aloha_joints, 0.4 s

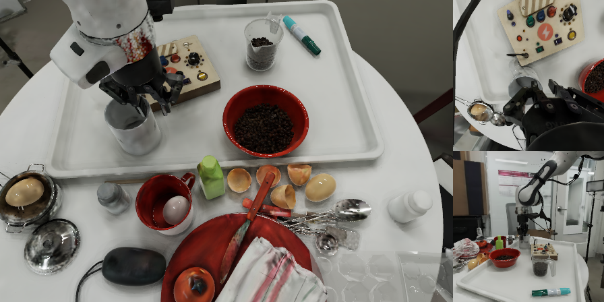R joints -25 57 14 -83 -17 136 -6, 676 -165 88, -4 2 -100, -1 100 2, 36. Camera 994 -33 546, -45 0 -89, 1 100 0
[-0.441, 0.992, 0.239, -1.457, -0.299, 2.380, -0.108, 0.41]

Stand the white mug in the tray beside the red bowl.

[-0.429, 1.016, 0.226, -1.424, -0.308, 2.405, -0.094, 0.00]
